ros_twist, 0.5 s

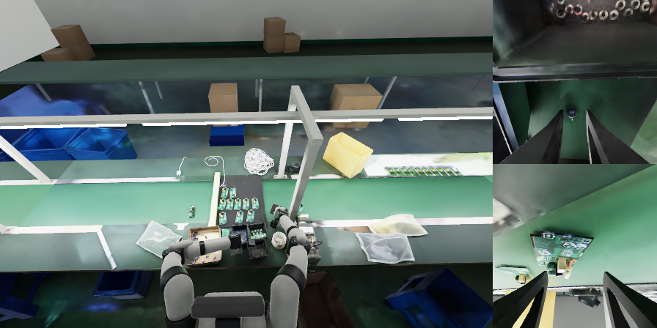R 622 -275 28, 53 -30 -79, 48 88 0, 57. L 360 19 18, 0 0 -100, -99 -12 0, 24. Camera -87 -50 1213, 70 0 -71, -1 -100 -1

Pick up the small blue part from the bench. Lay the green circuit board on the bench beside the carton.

right_twist: {linear: {x: 0.002, y: 0.001, z: -0.013}, angular: {x: 0.01, y: 0.00, z: 0.00}}
right_gripper: {position: 0.044}
left_twist: {linear: {x: -0.001, y: 0.001, z: -0.009}, angular: {x: 0.00, y: 0.00, z: 0.00}}
left_gripper: {position: 0.023}
